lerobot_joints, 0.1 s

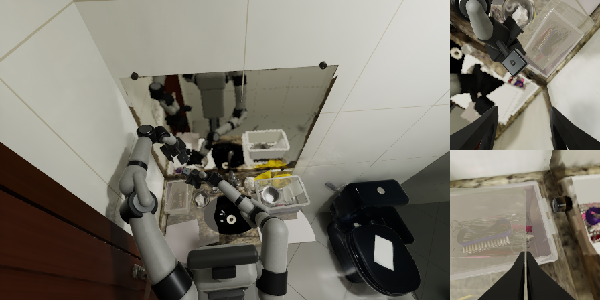R joints -24 0 -41 -87 -9 38 -48, 499 194 132, 12 77 -63, 99 -15 1, 2. L joints -113 27 -109 -45 35 -54 -81, 476 194 416, 0 0 -100, -58 82 0, 48. Camera -93 -5 1182, 62 -4 -79, -8 -100 -2
{"right_j1.pos": -24.2, "right_j2.pos": 0.0, "right_j3.pos": -40.5, "right_j4.pos": -86.8, "right_j5.pos": -8.5, "right_j6.pos": 38.5, "right_j7.pos": -48.3, "right_grip.pos": 2, "left_j1.pos": -113.0, "left_j2.pos": 27.1, "left_j3.pos": -108.8, "left_j4.pos": -45.2, "left_j5.pos": 34.9, "left_j6.pos": -54.4, "left_j7.pos": -80.9, "left_grip.pos": 53}

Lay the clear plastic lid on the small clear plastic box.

{"right_j1.pos": -23.9, "right_j2.pos": -0.2, "right_j3.pos": -40.6, "right_j4.pos": -86.7, "right_j5.pos": -8.4, "right_j6.pos": 38.5, "right_j7.pos": -48.1, "right_grip.pos": 0, "left_j1.pos": -113.0, "left_j2.pos": 27.1, "left_j3.pos": -108.8, "left_j4.pos": -45.2, "left_j5.pos": 34.9, "left_j6.pos": -54.4, "left_j7.pos": -80.9, "left_grip.pos": 54}
